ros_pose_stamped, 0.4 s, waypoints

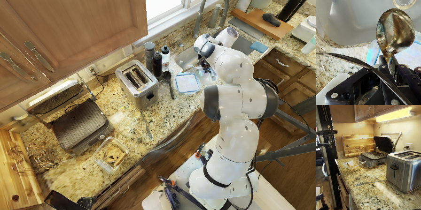R 558 -489 151, 36 -1 -93, -91 22 -35, 11. Camera 159 199 938, 36 -29 -89, -62 -79 0
pose: {position: {x: 0.5583, y: -0.4889, z: 0.1510}, orientation: {x: -0.613, y: 0.769, z: -0.117, w: 0.138}}
gripper: {position: 0.0109}

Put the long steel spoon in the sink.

pose: {position: {x: 0.6085, y: -0.5950, z: 0.1098}, orientation: {x: -0.570, y: 0.790, z: -0.207, w: 0.094}}
gripper: {position: 0.0000}
